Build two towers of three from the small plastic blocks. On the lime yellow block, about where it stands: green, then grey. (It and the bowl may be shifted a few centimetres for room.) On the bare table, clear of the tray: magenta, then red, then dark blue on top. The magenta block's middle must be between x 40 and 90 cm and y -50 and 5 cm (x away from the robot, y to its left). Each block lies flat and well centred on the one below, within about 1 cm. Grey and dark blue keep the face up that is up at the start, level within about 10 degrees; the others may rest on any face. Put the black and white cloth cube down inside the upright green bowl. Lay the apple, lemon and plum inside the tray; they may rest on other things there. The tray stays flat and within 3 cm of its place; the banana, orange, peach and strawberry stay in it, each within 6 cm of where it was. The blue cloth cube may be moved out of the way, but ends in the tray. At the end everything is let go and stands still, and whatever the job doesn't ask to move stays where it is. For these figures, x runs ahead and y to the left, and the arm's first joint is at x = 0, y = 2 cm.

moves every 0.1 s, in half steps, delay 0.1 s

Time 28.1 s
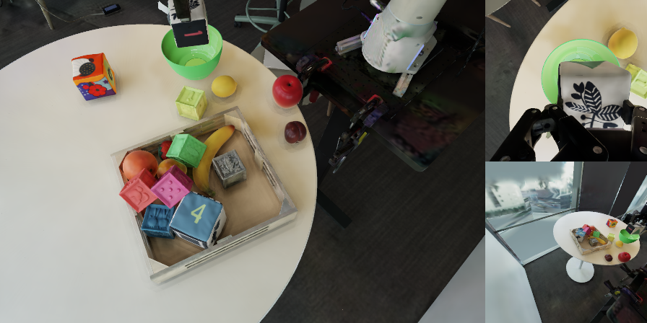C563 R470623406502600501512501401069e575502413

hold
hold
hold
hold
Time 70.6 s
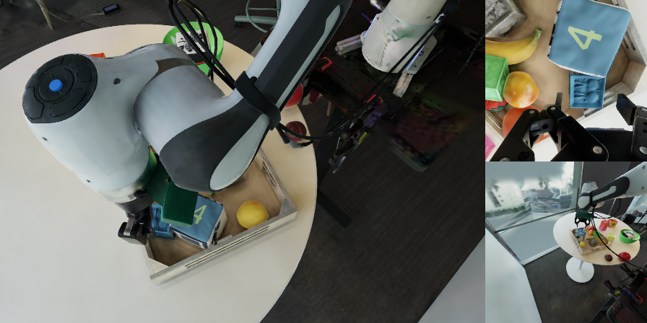C563 R461643297501600501485501401073e551540369

R496494500
R498494504
R500498504
R501500504
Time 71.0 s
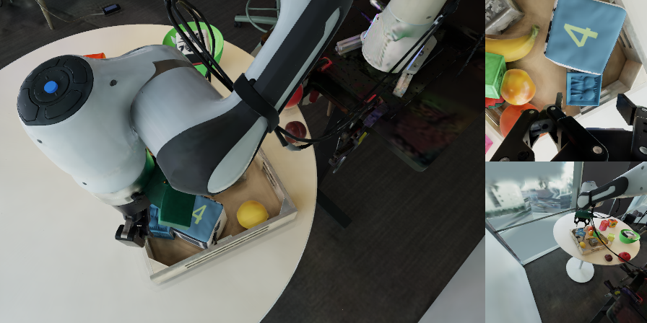C563 R460642296500600501486501401073e551541368

R504500502
R504500502
R504500502
R504500502
R504500502
R504500502
R504500502
R504500502
hold
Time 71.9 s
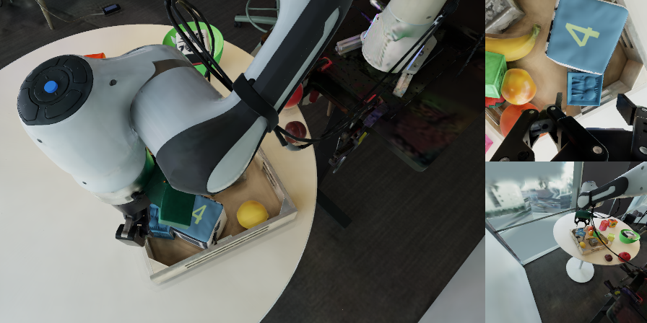C563 R460642297500600501486501401073e551541368

hold
R502496500
R502496498
R502514500
R500534502500502500500
R498554502
R494568499
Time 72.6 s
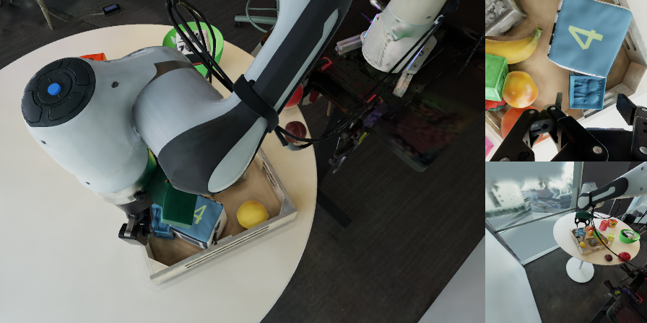C563 R461644298501600501486501401073e551541368

R491566495
R489560491
R487550490
R487542488
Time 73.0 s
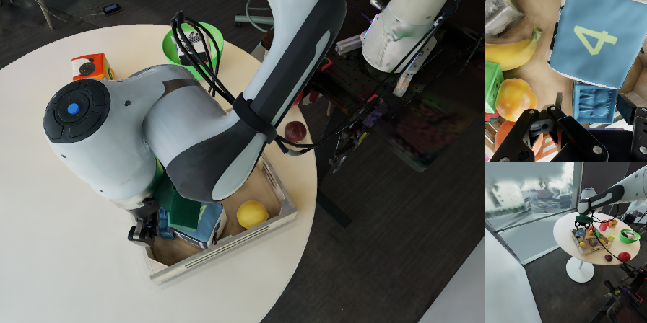C563 R462652299502600502486502401073e550543368

R487530488
R487520488
R485514488
R485512490
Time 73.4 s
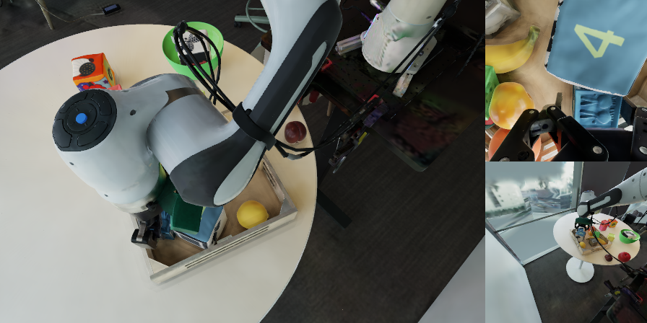C563 R462655299502600502486502401073e549545367

R487510490
R489510493
R491506493
R495502495
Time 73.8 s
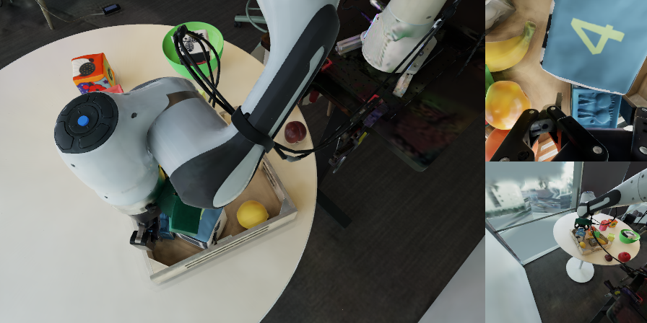C563 R461656298501600501486501401073e549546367

R497500496
hold
hold
R504498502
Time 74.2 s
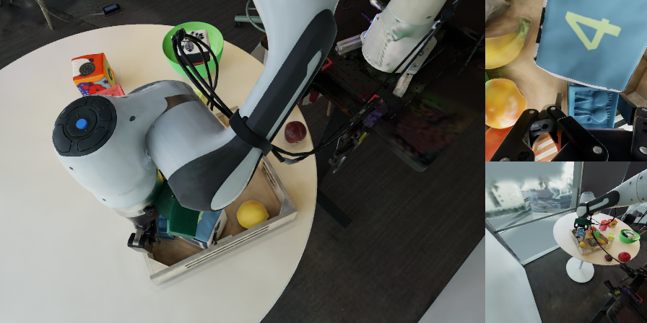C563 R460657297500600501486501401073e549547367

R504498502
R503498504
R503498504
R504498502
R504498502
R504498502
R504498502500502500460
R503496504500502500460
R503496504500500500460
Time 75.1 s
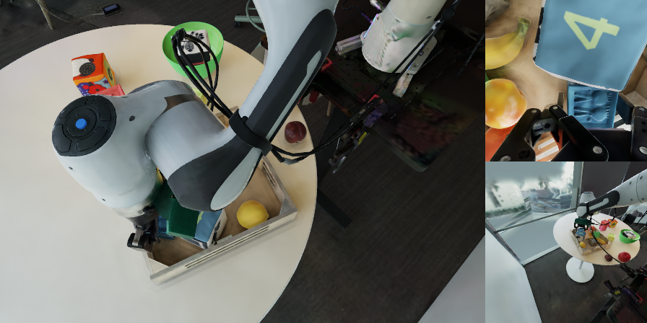C563 R460657297500600500485500401064e548547367

R503496504500500500460
R505494505500500500460
R505494505500500500460
R505474511500500500460
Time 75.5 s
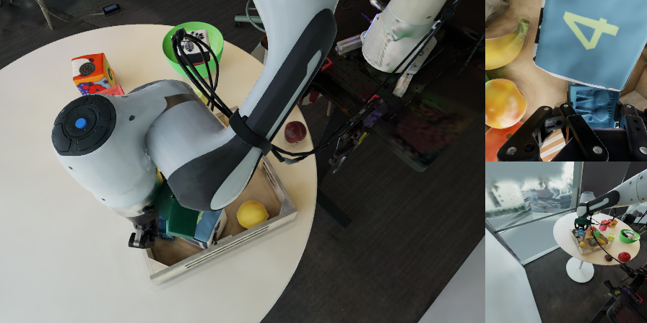C563 R460657297500600500485500401049e549547367

R506454515
R500420530
R498396544502496500490
R480382580502486500490
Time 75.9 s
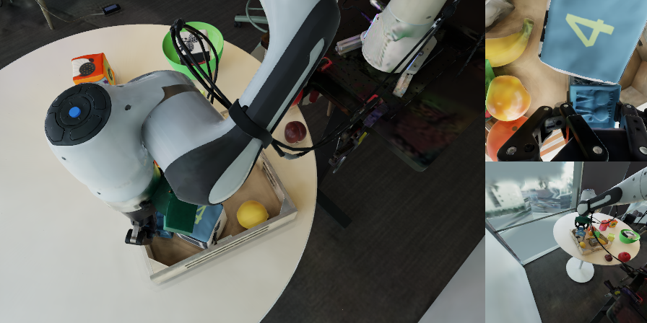C563 R460651298500600500484500401049e549543368

R466378611502476500490
R450390639504466500490
R440402656504458500490
R437418661504452500490
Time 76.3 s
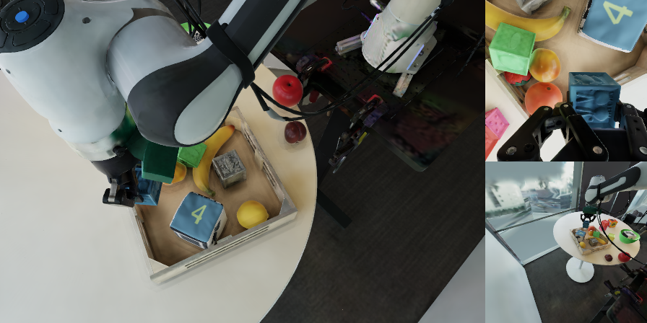C563 R453634311501600499493499400049e550534376

R436430659504448502490
R434442657504448502490
R434452655504448502490
R433466651504452502490
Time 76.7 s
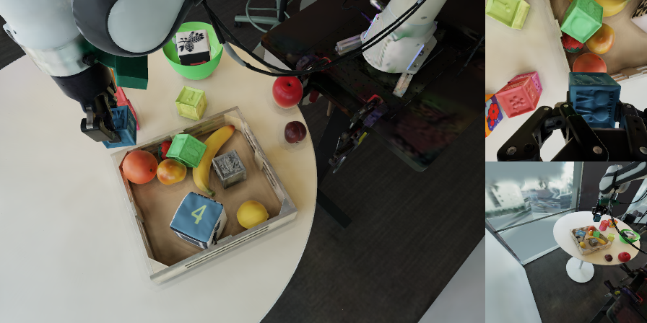C563 R442623335501600499515498401049e548528386

R431480649504456502490
R443494618504464502490
R453504589506472503490
R470504547506482503490
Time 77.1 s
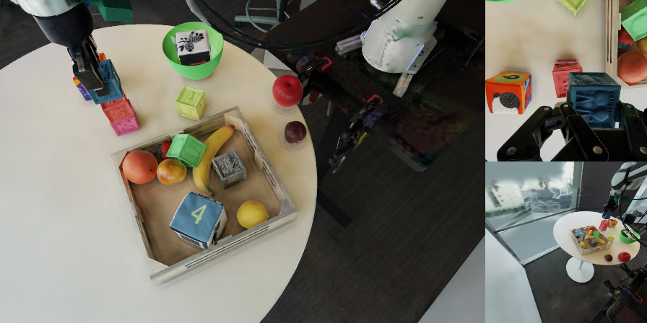C563 R433621357501600498533498405049e545527394

R480504516506486503490
R486504500506490503490
R486502498506492503490
R484502502506492503490
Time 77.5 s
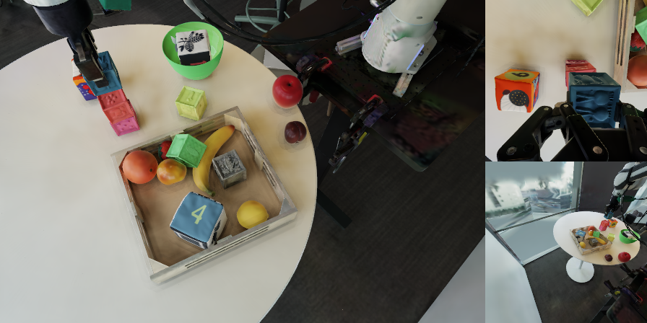C563 R432621360501600498536498407049e544527396

R483502504506494503490
R485502504504494502490
R488502500
R492502501
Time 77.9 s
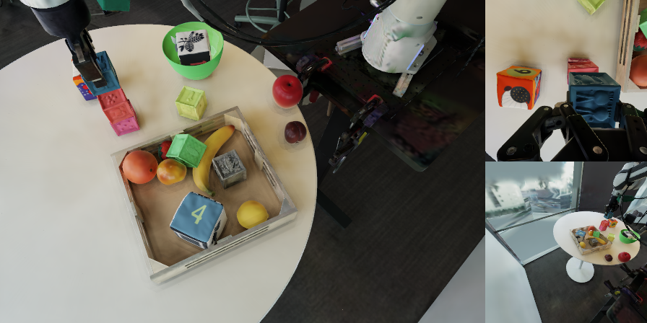C563 R430621361500600500539500408049e543528395

hold
hold
hold
hold
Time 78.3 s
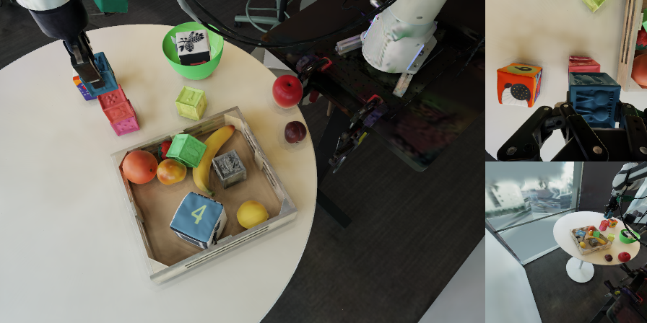C563 R429621361500600501540501408049e543529395

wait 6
R504514500500504500490
R506530501500508500490
R506544501500508500490
R504552500500508500490
R498546498498506502490
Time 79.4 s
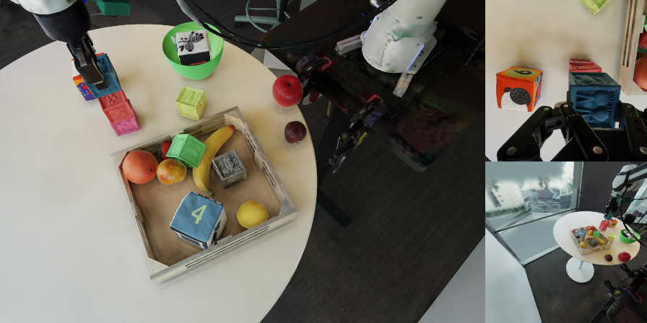C563 R430624362501600501539501408049e542529395

R497538496498506504490
R495524495497506506490
R497512494497506506490
R497506494498506504490
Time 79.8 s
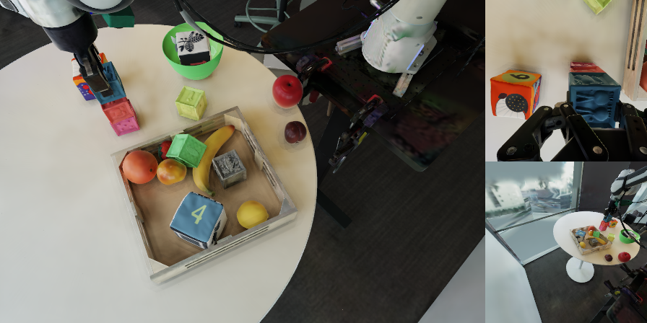C563 R430629362502600502539501408049e541531395

R497504494498506504490
R497504494498506504490
R497504494498506504490
R499504494498506504490
